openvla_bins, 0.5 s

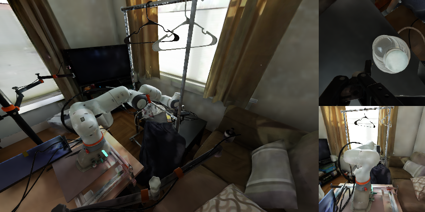R 193 192 1235, 4 91 40, -99 8 -8, 64. Camera 1068, 0 -82 -57

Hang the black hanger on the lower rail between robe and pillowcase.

107 44 86 137 134 145 183
